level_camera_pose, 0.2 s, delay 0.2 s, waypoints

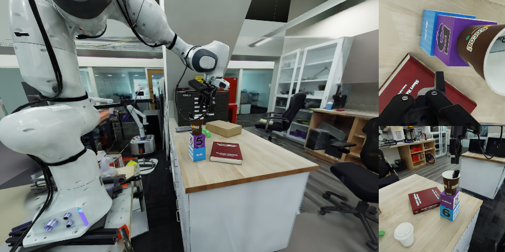R 77 138 710, -19 94 27, -40 -33 86, 63. Camera 455, -1 28 96, 100 2 0
R519534427481594527460467586063

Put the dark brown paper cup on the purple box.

R521531422481595527458468585088
